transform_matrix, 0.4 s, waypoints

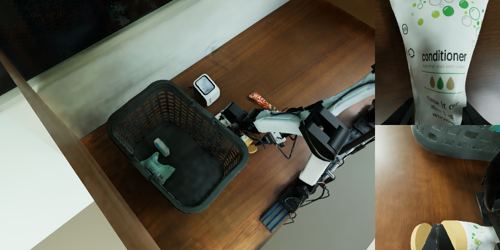R 235 262 83, 29 80 -52, 94 -13 33, 0. L 354 266 23, 30 -18 -94, -5 -98 17, 39. Camera 121 720 1011, 35 -28 -89, -64 -77 -1
right matrix: -0.196 0.936 0.292 0.235 0.584 -0.127 0.802 0.262 0.788 0.327 -0.522 0.083; gripper: 0.000
left matrix: 0.952 -0.050 0.303 0.354 0.006 -0.983 -0.181 0.266 0.307 0.174 -0.936 0.023; gripper: 0.039

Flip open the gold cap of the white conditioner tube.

right matrix: -0.180 0.943 0.279 0.230 0.606 -0.117 0.787 0.260 0.775 0.310 -0.551 0.050
left matrix: 0.952 -0.051 0.303 0.354 0.004 -0.984 -0.178 0.266 0.307 0.171 -0.936 0.023; gripper: 0.029
